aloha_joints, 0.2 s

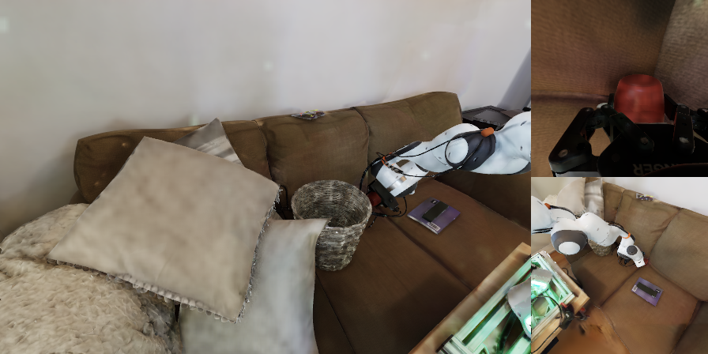R joints -28 93 6 -57 51 174 3, 655 -340 24, 46 -5 -88, 88 14 45, 73. Camera 79 707 864, 69 -45 -57, -52 -85 5
[-0.490, 1.630, 0.104, -0.989, 0.882, 3.040, 0.054, 0.82]

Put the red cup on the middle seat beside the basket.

[-0.599, 1.449, 0.238, -1.267, 0.913, 3.148, -0.132, 0.37]
